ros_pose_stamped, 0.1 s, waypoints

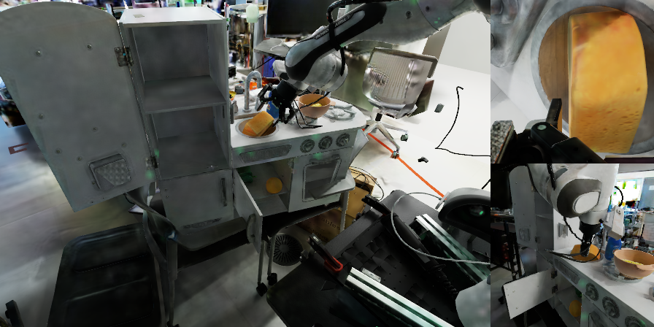R 771 -28 310, 45 29 -85, -81 -26 -52, 74. Camera 97 538 744, 66 -46 -59, -58 -82 -1
pose: {position: {x: 0.7713, y: -0.0281, z: 0.3102}, orientation: {x: -0.788, y: 0.549, z: -0.103, w: 0.259}}
gripper: {position: 0.0740}

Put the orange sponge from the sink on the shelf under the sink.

pose: {position: {x: 0.7852, y: -0.0257, z: 0.2922}, orientation: {x: -0.787, y: 0.554, z: -0.109, w: 0.249}}
gripper: {position: 0.0699}
